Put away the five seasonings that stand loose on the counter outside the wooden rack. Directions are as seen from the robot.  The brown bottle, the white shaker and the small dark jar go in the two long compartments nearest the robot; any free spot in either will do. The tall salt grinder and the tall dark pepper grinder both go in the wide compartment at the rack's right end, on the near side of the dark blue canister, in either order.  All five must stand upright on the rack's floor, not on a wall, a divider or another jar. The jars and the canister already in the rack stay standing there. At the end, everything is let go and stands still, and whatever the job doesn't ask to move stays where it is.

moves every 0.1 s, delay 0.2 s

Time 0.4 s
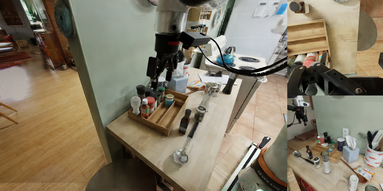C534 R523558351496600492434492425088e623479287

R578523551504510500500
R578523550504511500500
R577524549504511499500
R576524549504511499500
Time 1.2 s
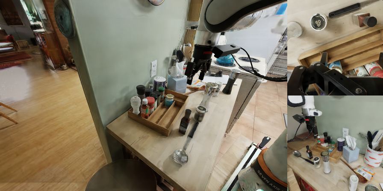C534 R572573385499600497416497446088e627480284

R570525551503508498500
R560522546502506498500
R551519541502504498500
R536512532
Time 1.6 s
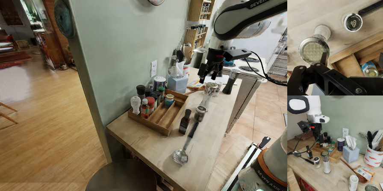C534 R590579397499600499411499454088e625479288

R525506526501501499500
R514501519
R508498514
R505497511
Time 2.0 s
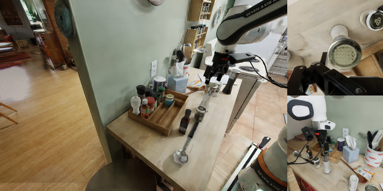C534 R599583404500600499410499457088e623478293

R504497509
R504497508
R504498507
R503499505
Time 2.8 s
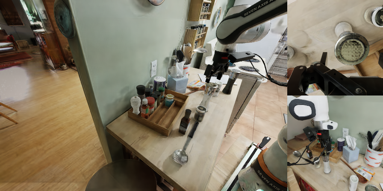C534 R600583407500600500410500456088e623478295

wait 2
R500502498
R500505498
R499508497
R499511496
R499513495
R499511494
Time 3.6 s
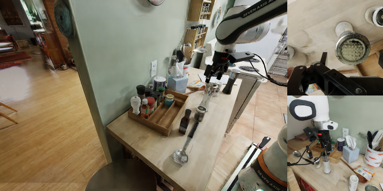C534 R600584407500600500410500456088e622478296

R499511494
R499512495
R499513495
R499514495
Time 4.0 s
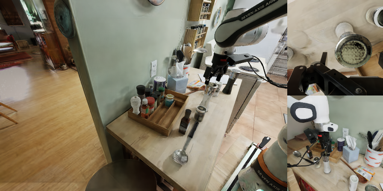C534 R600586407501600500410500456088e622478297

R500514495
R500514495
R499513495
R499513495
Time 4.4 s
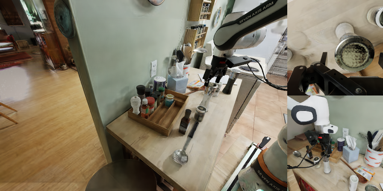C534 R600589407501600500410501456088e621478298

R499512495
R499509495
R499506495
R499504495
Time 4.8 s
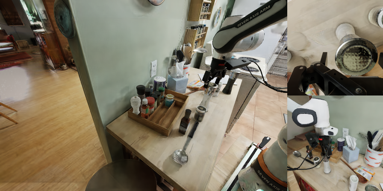C534 R601592407501600500410501456088e621478299

R499503495
R498503495
R498501496
R498500497
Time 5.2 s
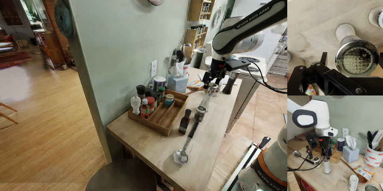C534 R601593406501600500410501456088e621478299

R498498498
R498498498
R498498498
R498499499
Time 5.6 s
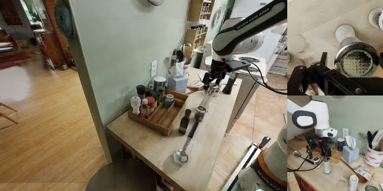C534 R601593406501600500410501456088e621478299

hold
hold
hold
hold
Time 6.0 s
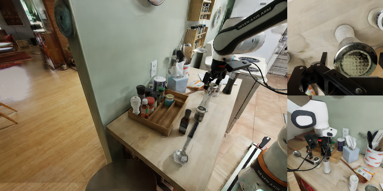C534 R600593405500600500410500456088e621478298

R499500500500500500460
R500501500500500500460
R500501500500500500460
R500501500500500500460
R500501500500500500460
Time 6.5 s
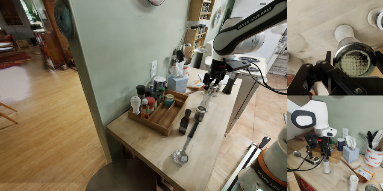C534 R600593405500600500410500456066e621478298

R500501500500500500460
R500493500500500500460
R500486500
R499465501
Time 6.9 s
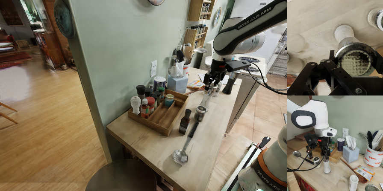C534 R600593405500600500410500456066e622478297

R498445502
R493425509
R488414516500499499490
R476428529500497499490
R467447539499496499490
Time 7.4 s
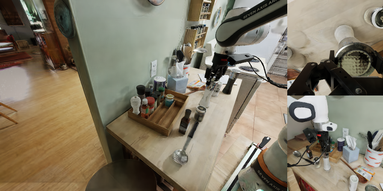C534 R599579407499600501411500455066e623478295

R449471547498493498490
R435488553497490497490
R421497551496488497490
R413500548496487497490
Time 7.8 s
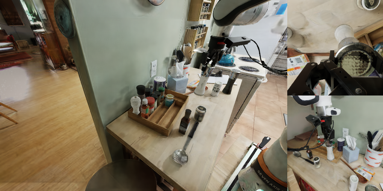C534 R586566416498600503414500449066e619478300

R415501541497488497490
R420500536497489497490
R437503528497493497490
R452506523498496498490
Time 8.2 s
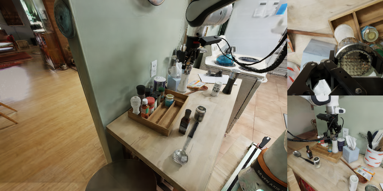C534 R560569426499600502421500438066e609479316

R473510517498499498490
R487513513
R495511510
R497510509
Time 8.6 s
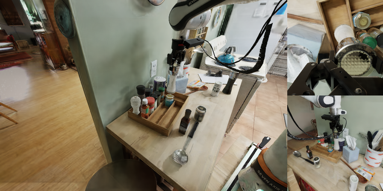C534 R549574430500600500425500434066e602482324

R497504508
R497499507
R498496506
R498495506
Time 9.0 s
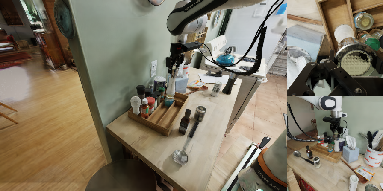C534 R549578431501600499425500434066e600483326

R498494506
R498494506
R498495506
R498496505
R499498503
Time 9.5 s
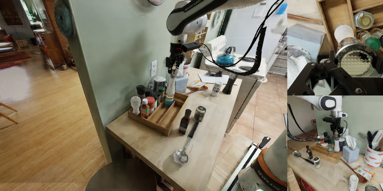C534 R548577432500600500424500435066e600483326

hold
hold
hold
hold
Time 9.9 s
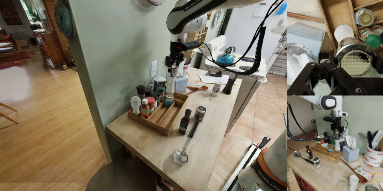C534 R548577432500600501423501436066e600483327

hold
R501499498
R501498498
R501499498
hold
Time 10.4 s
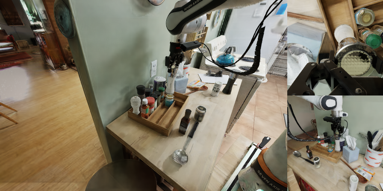C534 R548577432500600500423501436066e600484327

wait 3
R501502499
R502505499
R502508499
R503510499
R503513499
R502514499
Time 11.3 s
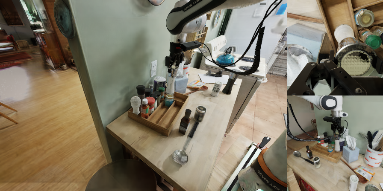C534 R548578432501600500423500436066e600484327

R502515499
R501515500
R501515501
R500515501
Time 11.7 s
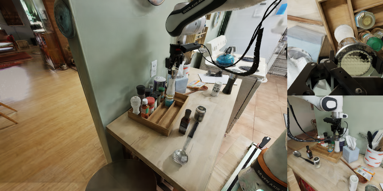C534 R549580432502600498423500436066e599484328

R500516501
R500516501
R500516501
R500515501
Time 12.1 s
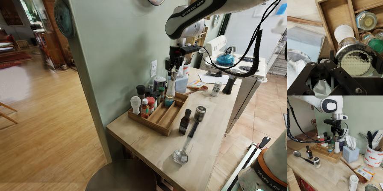C534 R549583432502600498423500436066e599484329

R499515501
R499515501
R499515500
R500515500
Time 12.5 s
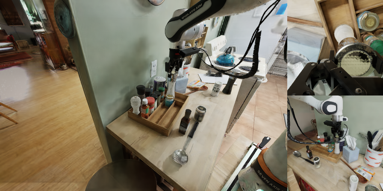C534 R549586432502600498423500436066e598485330

R500515500
R500514500
R499511500
R499508500502499502490
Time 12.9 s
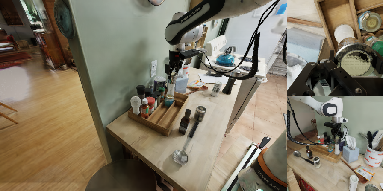C534 R549589432502600498423501436066e598485330

R499506500502499502490
R499505500502499502490
R500505500502499502490
R500505500502499502490
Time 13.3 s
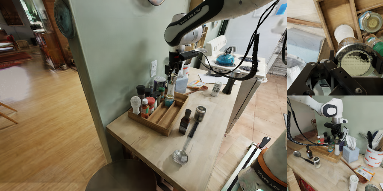C534 R549590432502600498423501436066e597485331

R500504500
R501503499
R501502498
R501502498
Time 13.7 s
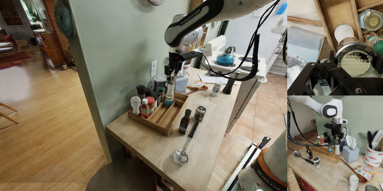C534 R548591432501600500423501436066e598485330

R501502498
R501502498
R500502498
R500502498
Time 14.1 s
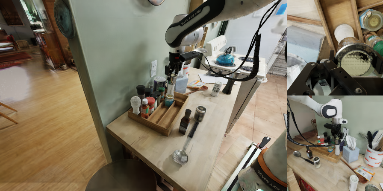C534 R549591432500600500424501435066e598485330

R500502499
R500502499
R500502499
R500502499
R500500500
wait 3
R500500500500500500523
R500500500500500500523
R500500500500500500523
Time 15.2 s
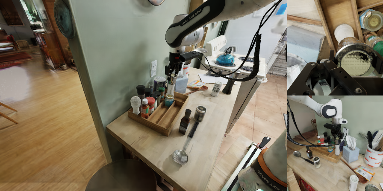C534 R549591432500600501424501435066e598485330

R500499501500500500516
R500492502500500500507
R499486502
R502472502
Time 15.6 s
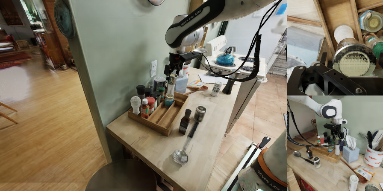C534 R549591432500600500424500435088e598485330

R504458503
R524455506500501500500
R544459510
R567472514500503499500
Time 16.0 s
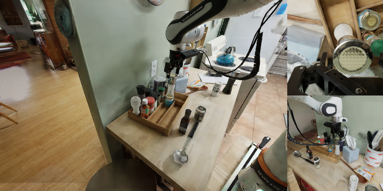C534 R549584432500600501424500435088e600484328

R580484516499504499500
R586493515499505499500
R586497513499505499500
R584498511499505499500
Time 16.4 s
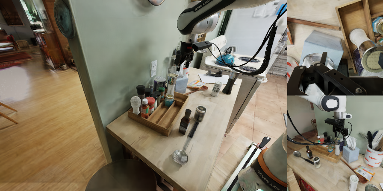C534 R571577439500600501421500438088e605482326

R582497510499505500500
R581497511499506500500
R581497511499506500500
R581497513499506500500
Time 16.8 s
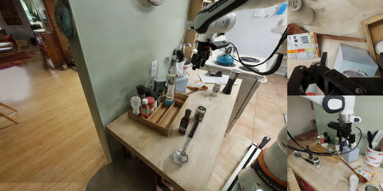C534 R598578443500600501418501443088e609482327

R581498516499506500500
R581498519499506500500
R582498523499506499500
R582499525499506499500
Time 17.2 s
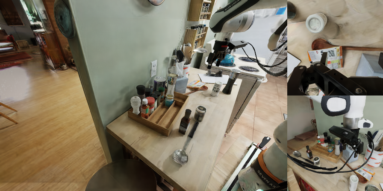C534 R626578446499600501414500449088e614483330

R582499526498505499500
R579501526498504499500
R577503526498504498500
R565509523498503498500
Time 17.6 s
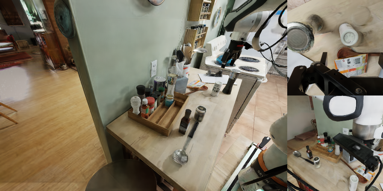C534 R648578451499600502411500454088e617486336

R553513521498502498500
R534514517
R520513514
R510507511
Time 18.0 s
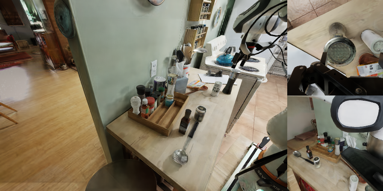C534 R667583455499600501410500456088e620491345

R505501510
R504497508
R504495507
R504495506
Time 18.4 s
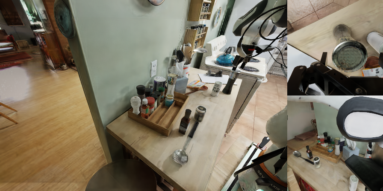C534 R667585456500600500410500456088e620493348

R504496506
R504497505
R503499503
R502500501
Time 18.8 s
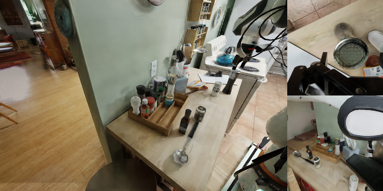C534 R668584457500600501410501456088e620493349

hold
hold
hold
hold
